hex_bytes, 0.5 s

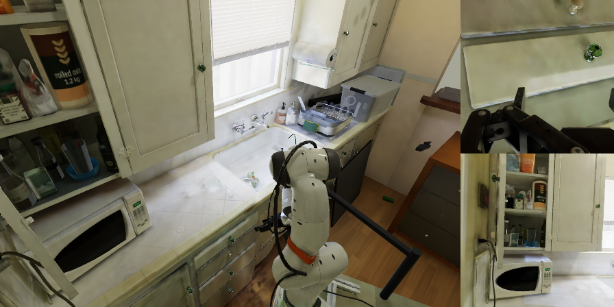R 155 1086 859, -71 65 27, -56 -29 -77, 89. Camera 1028, 0 58 82, 100 0 0

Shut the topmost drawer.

done
